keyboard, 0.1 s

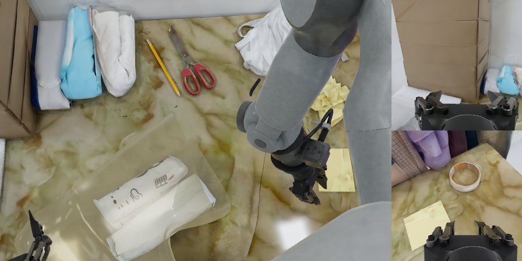R 271 994 226, 47 86 -20, -44 3 -90, 39. L -344 850 142, -38 25 89, 92 2 39, 89. Camera 1056, 0 94 35, 100 0 0

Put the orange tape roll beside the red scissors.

R> d5 s5 q1 l1
